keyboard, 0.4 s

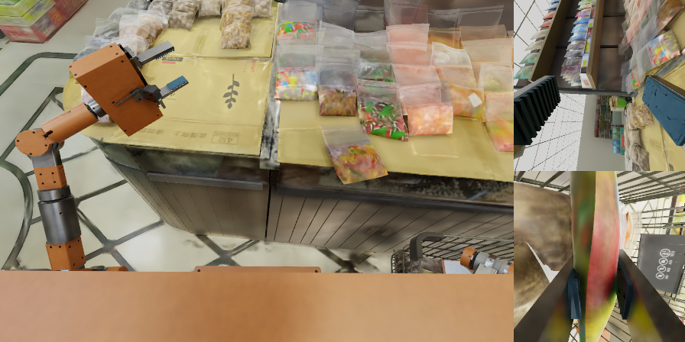R 687 788 106, 70 71 -8, 69 -70 -19, 20. L -172 312 450, 78 -10 61, 8 99 7, 73. Base. Camera 575, 0 85 53, 100 0 0

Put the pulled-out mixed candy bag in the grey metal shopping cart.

R> a1 f2 z32 L> x1
